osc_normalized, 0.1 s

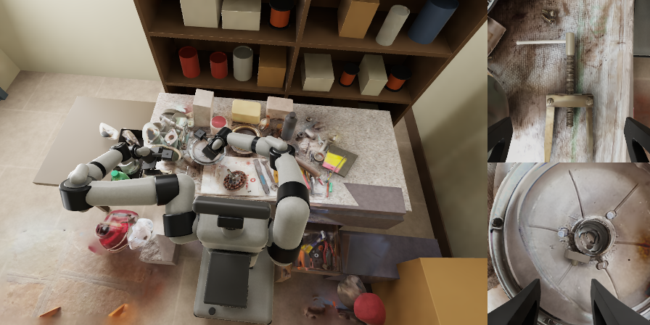R 440 166 75, 20 36 -91, 85 -53 -3, 36. L 323 354 122, 2 -37 -93, -100 -1 -2, 82. Camera -199 -32 1178, 48 2 -88, 7 -100 2

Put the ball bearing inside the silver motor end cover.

[-0.038, -0.056, 0.052, -0.041, 0.043, 0.090, 0.08, 0.000, 0.000, 0.000, 0.000, 0.000, 0.000, -0.84]
